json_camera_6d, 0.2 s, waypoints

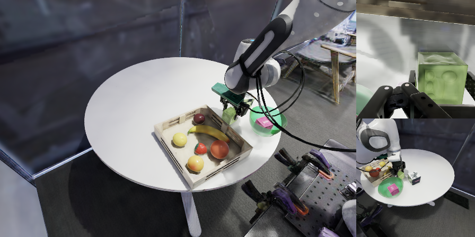R 247 -20 849, -2 71 70, -60 -57 56, 68. Camera 613, 2 -71 -70
{"arm": {"position": [0.247, -0.020, 0.849], "rotation": [-0.801, 0.411, -0.435, -0.598, -0.570, 0.563], "gripper": 0.068}}

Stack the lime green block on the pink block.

{"arm": {"position": [0.248, -0.019, 0.845], "rotation": [-0.801, 0.411, -0.435, -0.598, -0.570, 0.564], "gripper": 0.027}}
